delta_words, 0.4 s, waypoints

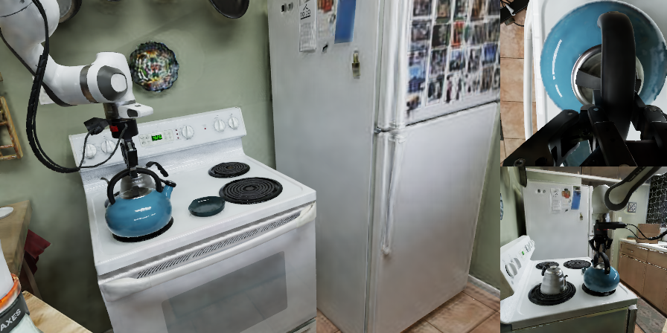R -387 327 910, -1 100 -6, -50 5 86, 29. Camera 516, -3 35 94, 100 8 0

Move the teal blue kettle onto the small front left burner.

R left 1 down 1 away 9 tipaway 3 close 29
